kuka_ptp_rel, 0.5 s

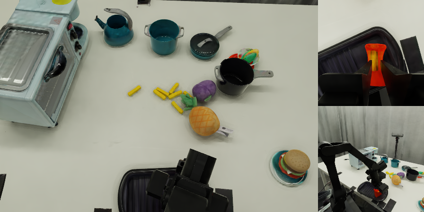R joints -5 87 43 -28 0 -1, 296 -25 69, 31 -2 -95, -8 -100 -1, 16. Camera 149 2 769, 47 15 -87, 30 -95 0

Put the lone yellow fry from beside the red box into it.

PTP_REL {A1 5.02, A2 -0.54, A3 13.11, A4 -13.47, A5 1.45, A6 4.32}
GRIP(26.9)
